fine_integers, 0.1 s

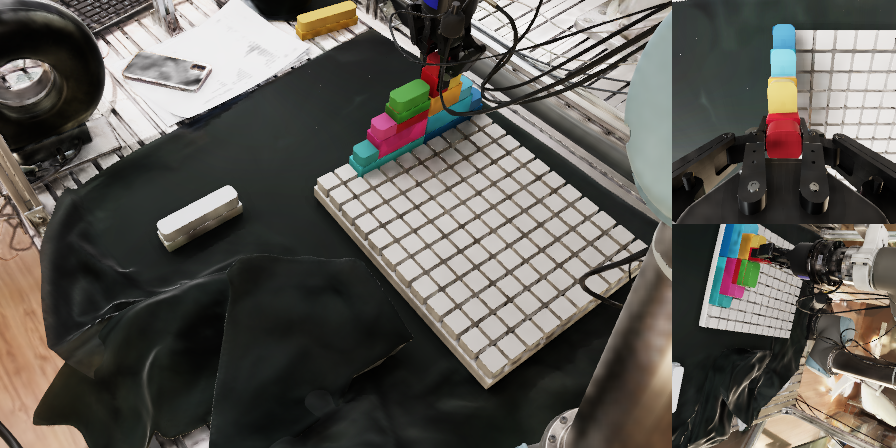R 560 -179 158, 0 0 -100, -100 9 0, 32. Camera 133 387 716, 45 -40 -80, -65 -76 2
55974,-17920,15763,21192,-23142,0,3179

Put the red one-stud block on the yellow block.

55976,-17871,15442,21181,-23123,-65,4
